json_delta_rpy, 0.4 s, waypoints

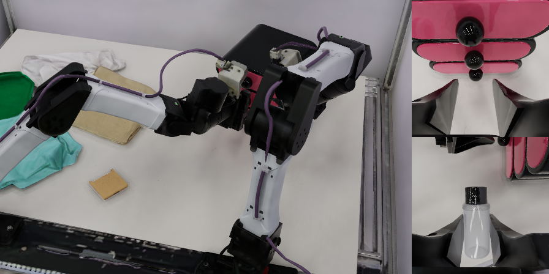R 326 -343 169, 27 62 -74, 92 -40 1, 35. L 408 -207 106, 89 -35 -28, -37 -93 -2, 49. Camera -659 -363 1048, 70 15 -70, 21 -98 0

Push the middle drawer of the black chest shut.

{"right": {"position": {"x": -4.2, "y": 6.7, "z": 6.2}, "rotation": {"roll": 2.5, "pitch": 0.6, "yaw": 0.0}, "grip": 0.26}, "left": {"position": {"x": 0.9, "y": 0.7, "z": 0.0}, "rotation": {"roll": 0.0, "pitch": 0.0, "yaw": 0.1}, "grip": 0.57}}
